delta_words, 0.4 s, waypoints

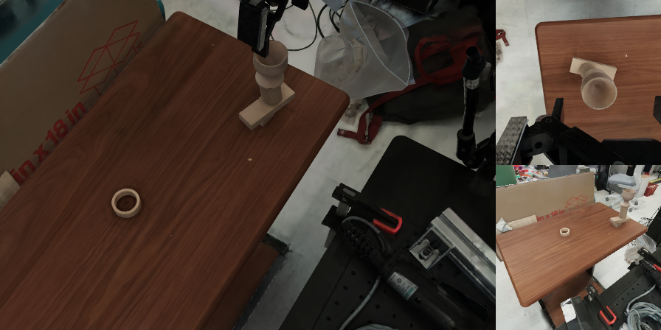R 41 610 511, 1 100 0, -56 0 -83, 88. Camera 830, 0 89 46, 100 0 0

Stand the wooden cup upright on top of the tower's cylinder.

done
